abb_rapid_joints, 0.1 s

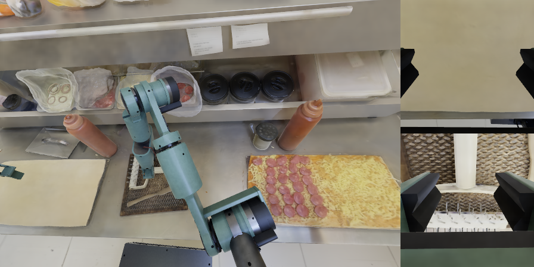R joints 153 -100 -93 -61 21 116 116, 480 -41 79, -3 20 -98, -99 -16 0, 46. L joints 49 81 -89 -108 -30 143 -36, 407 457 107, 0 1 -100, 2 -100 -1, 75. Camera 290 -275 624, 52 10 -85, 7 -99 -8
T_ROB_R: MoveAbsJ [153.4,-100.0,-92.6,-61.5,21.4,116.0,115.7], vmax, fine, tool0;
T_ROB_R: g_MoveTo 46.3;
T_ROB_L: MoveAbsJ [49.3,81.1,-88.5,-108.4,-30.4,143.4,-36.1], vmax, fine, tool0;
T_ROB_L: g_MoveTo 75.4;

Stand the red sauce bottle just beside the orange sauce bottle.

T_ROB_R: MoveAbsJ [153.4,-100.0,-92.5,-61.5,21.4,116.0,115.7], vmax, fine, tool0;
T_ROB_R: g_MoveTo 48.5;
T_ROB_L: MoveAbsJ [49.0,80.9,-88.7,-108.3,-30.5,143.5,-35.9], vmax, fine, tool0;
